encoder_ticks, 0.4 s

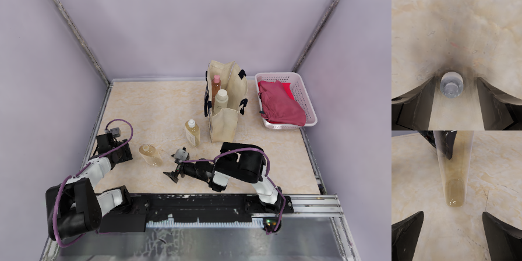R joints 68 121 32 85 0 -1, 171 124 63, 37 93 -7, 93 -37 -1, 85. L joints 15 66 20 -8 0 0, 231 365 18, 56 15 -82, 25 -97 -1, 56. Camera -111 -22 854, 50 3 -86, 0 -100 -3
2826,3428,2411,3017,2051,2042,85,2215,2793,2271,1956,2045,2050,56

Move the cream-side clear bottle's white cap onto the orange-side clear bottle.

2825,3428,2414,3010,2051,2042,85,2215,2751,2309,1805,2049,2055,56
